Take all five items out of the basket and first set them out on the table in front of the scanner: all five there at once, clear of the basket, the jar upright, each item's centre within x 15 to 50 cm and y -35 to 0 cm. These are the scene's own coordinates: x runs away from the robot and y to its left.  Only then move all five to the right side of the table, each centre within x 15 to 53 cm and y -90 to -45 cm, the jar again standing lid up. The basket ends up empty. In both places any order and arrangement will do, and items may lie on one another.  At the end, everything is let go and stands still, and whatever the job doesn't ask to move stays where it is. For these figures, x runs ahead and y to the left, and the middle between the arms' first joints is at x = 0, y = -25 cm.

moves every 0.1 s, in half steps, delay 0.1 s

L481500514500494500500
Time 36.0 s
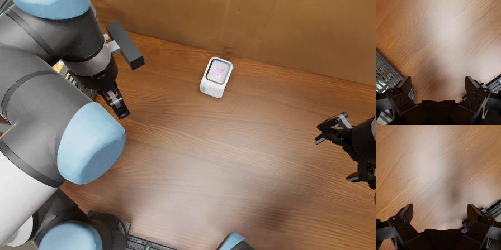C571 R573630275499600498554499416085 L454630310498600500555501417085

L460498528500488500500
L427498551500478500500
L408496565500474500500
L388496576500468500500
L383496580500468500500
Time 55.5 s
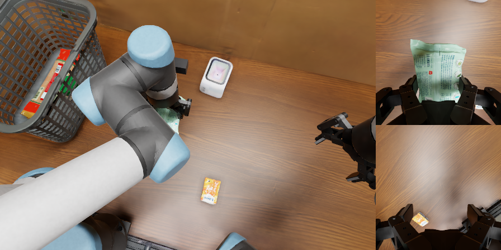C571 R573630275499600498554499416085 L487666313502600499597498478060

L611578451
L611578451501504504490
L608582454
L608586456
L589586463
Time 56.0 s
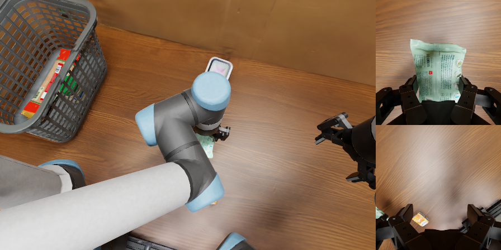C571 R573630275499600498554499416085 L513685302500600500597500475060

L574586469501502502490
L545574481
L528566488
L512548497
L506540498
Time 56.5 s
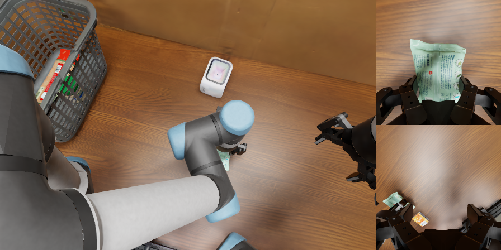C571 R573630275499600498554499416085 L523701298499600500597500474060

L500528500
L500524500
L500512500
L500506500
hold
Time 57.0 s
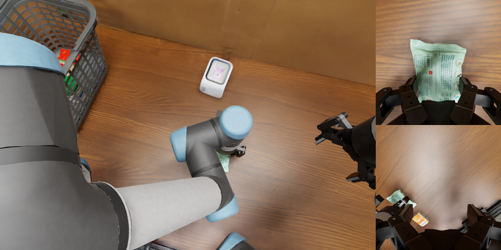C571 R573630275499600498554499416085 L523706298500600500597500474060

hold
L500500500500500500525
L500500500500500500525
L500498500500500500525
L500498500500500500518
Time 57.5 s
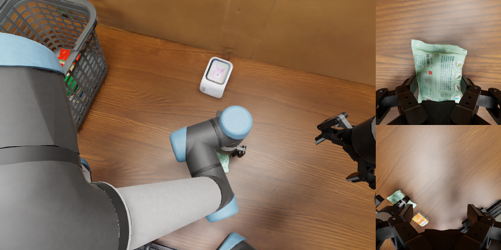C571 R573630275499600498554499416085 L523706298500600500597500474081

L500476500
L500452500
L474420511500496500500
L448404523500492500500
L417402537501486498500
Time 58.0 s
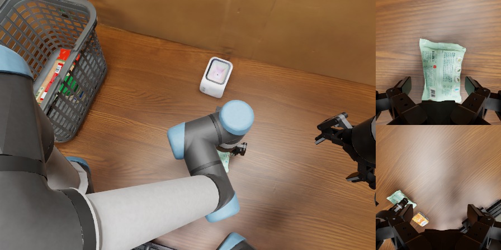C571 R573630275499600498554499416085 L520697298499600500597501476085

L402410544501484498500
L391414549501482498500
L389414549500482500500
L389416549500482500500
L389416549500482500500
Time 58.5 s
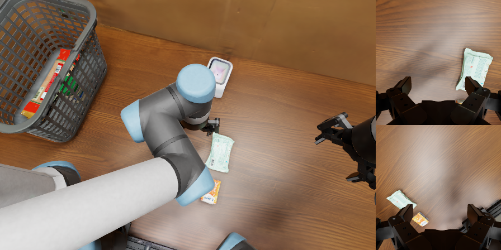C571 R573630275499600498554499416085 L495675309499600500599501490085

L389414549500482500500
L389414549500482500500
L389414549501482498500
L389414549501482498500
L389416547502482499500
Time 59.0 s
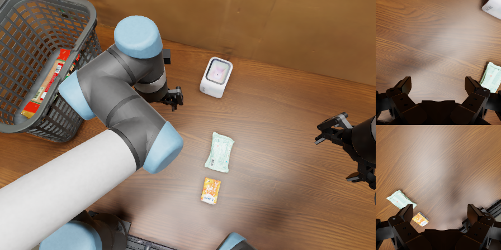C571 R573630275499600498554499416085 L469656320500600500600500504085

L387418550500480500500
L385422548500480500500
L381424551499478498500
L379432550502478499500
L378436552502476499500
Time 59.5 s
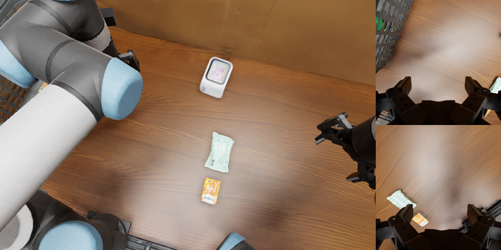C571 R573630275499600498554499416085 L443639332500600500598500520085

L374446554500474500500
L372452554500472500500
L368466555500470500500
L368474555500468500500
L364494556500466500500
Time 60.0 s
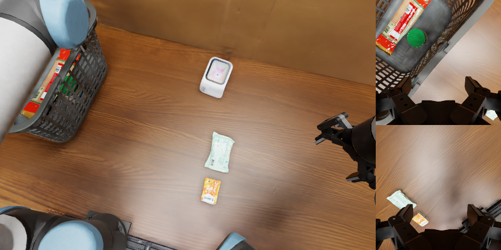C571 R573630275499600498554499416085 L413629344500600500591500542085

L366506556500464500500
L392550544500470500500
L420586533500476500500
L466624513500488500500
L494634502500494500500
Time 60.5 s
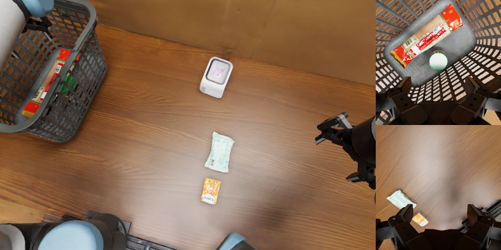C571 R573630275499600498554499416085 L392643353500600500580501560085

L512628492
L512616492
L511590495
L510572497
L506550498
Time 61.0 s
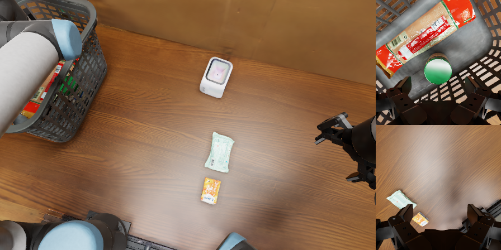C571 R573630275499600498554499416085 L394668352500600500580501561085

L504542499
L502522499
L502510499
hold
hold
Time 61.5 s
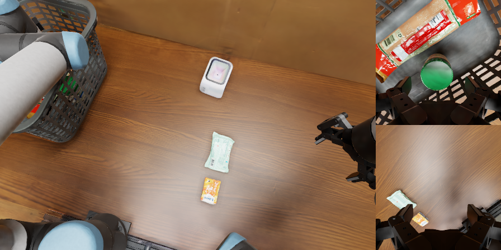C571 R573630275499600498554499416085 L395673352500600499580501561085

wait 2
L501518496502484499500
L502538491502470499500
L501552489500470500500
L502552493500480500500
L501546498500492500500
L499538498
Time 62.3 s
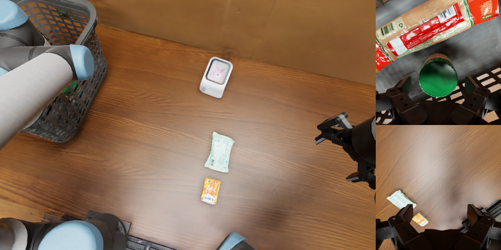C571 R573630275499600498554499416085 L395683350500600500568500573085

L500528500
L499524498
L500514500
L499506498
hold
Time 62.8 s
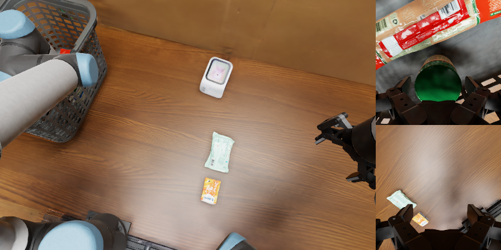C571 R573630275499600498554499416085 L395687350500600500568500573085

hold
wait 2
L498500501500500500460
L498500501500500500460
L498500501500500500460
L500500500500500500460
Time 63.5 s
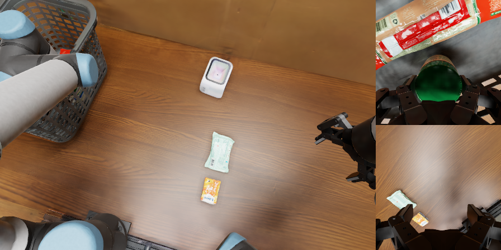C571 R573630275499600498554499416085 L395687350500600500568500573063

L500500500500500500460
L500500500500500500460
L498476501500500500460
L498452501
L496410501
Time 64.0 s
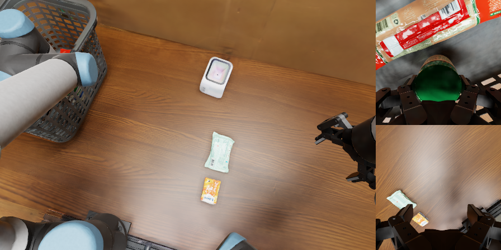C571 R573630275499600498554499416085 L395685350500600500568500573063

L492384502
L489360505
L487354506
L487350504
L487350504
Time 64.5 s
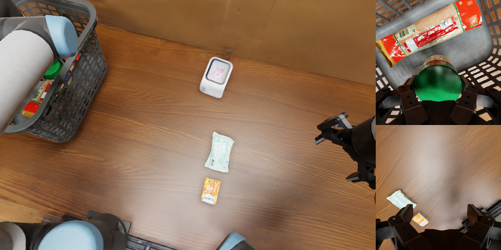C571 R573630275499600498554499416085 L393654350500600499568501573063

L490350503
L492350502
L512354499500506500490
L529358494500512500490
L573388486502524499490
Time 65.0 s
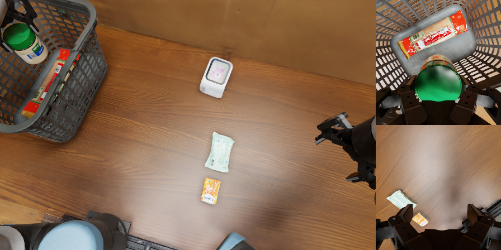C571 R573630275499600498554499416085 L394621350500600499570501571063

L602416480502532499490
L632468476502536499490
L638498474500536500490
L638532474502532499490
L636542475502530499490
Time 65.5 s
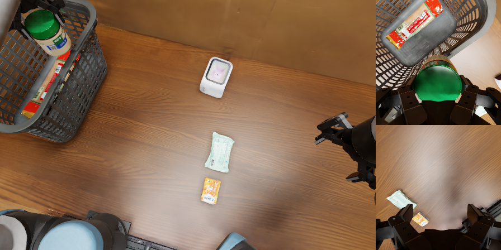C571 R573630275499600498554499416085 L422614345500600499587500550063

L632554476502526499490
L632556476500524500490
L628562475500522500490
L628564475500522500490
L626568476500520500490
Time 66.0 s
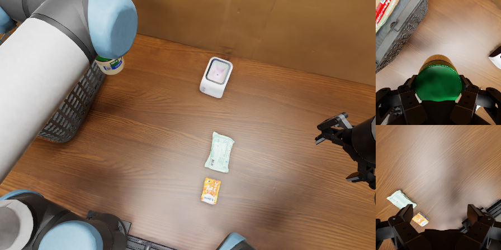C571 R573630275499600498554499416085 L452628339500600500595500533063

L625570478500520500490
L624572476500520500490
L624572476502520499490
L626574476500520500490
L624574476500520500490
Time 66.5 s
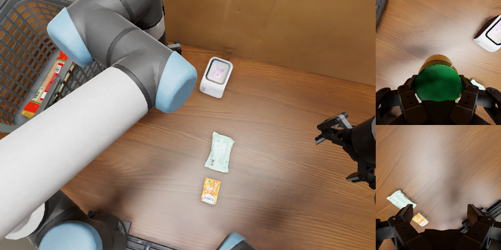C571 R573630275499600498554499416085 L481644334500600500599500517063

L624574476500520500490
L624574476500518500490
L624574476500518500490
L624576476500520500490
L624574476500520500490
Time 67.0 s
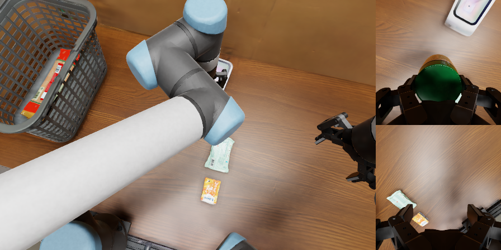C571 R573630275499600498554499416085 L509661329500600500600500502063

L626574476500520500490
L616572478500518500490
L607574481500516500490
L573570488500512500490
L550566492500508500490
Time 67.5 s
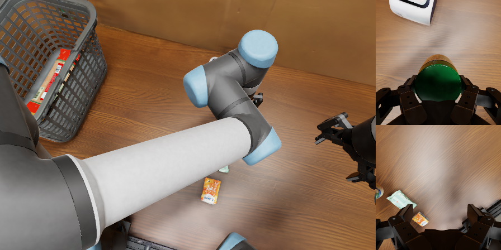C571 R573630275499600498554499416085 L532677324499600500599501489063

L522552498
L512546497
L502524499
L501512498
hold
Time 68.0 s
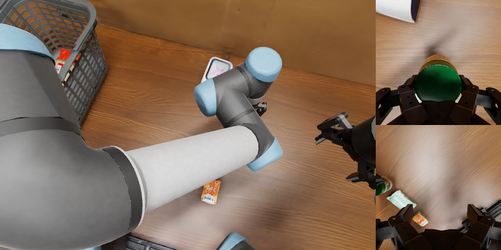C571 R573630275499600498554499416085 L536687324499600500599500487063

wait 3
L502512499
L500524500
L500530500
L500526500
L500522500
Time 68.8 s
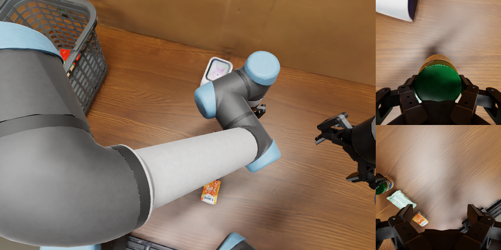C571 R573630275499600498554499416085 L537691323500600500599500487063

L500518500
L498512501
L498506501
hold
hold
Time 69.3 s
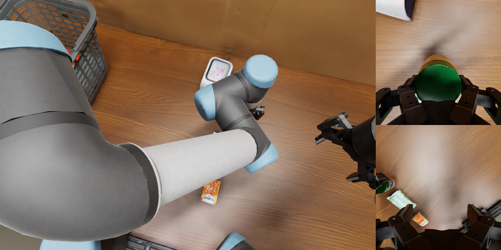C571 R573630275499600498554499416085 L537693323500600500599500487063

hold
L500500500500500500517
L500500500500500500517
L500500500500500500517
L500498500500500500511
L500474500
